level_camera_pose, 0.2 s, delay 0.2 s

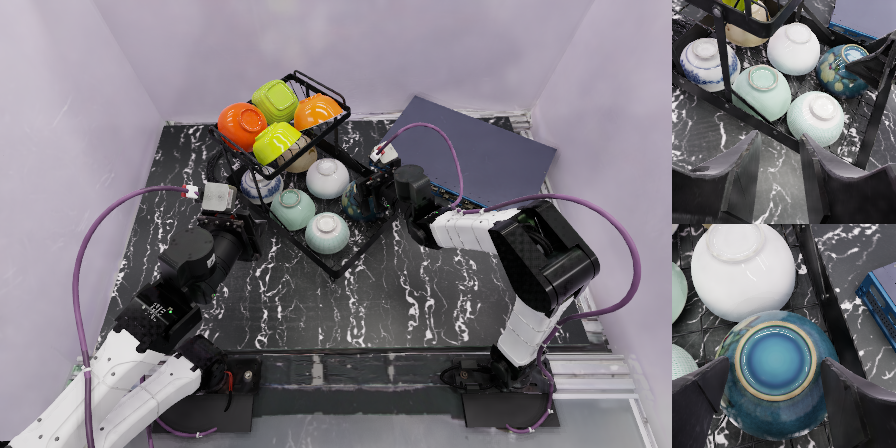R 62 746 546, -52 35 78, 83 0 56, 69. L -167 599 363, 27 23 93, 96 -16 -24, 30. Camera 850, -2 86 51, 100 2 0
R515686386448535578583500556069 L458650341527523593596484476030

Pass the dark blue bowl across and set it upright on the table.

R515687387448534578583502555042 L466648340537514592592485465030
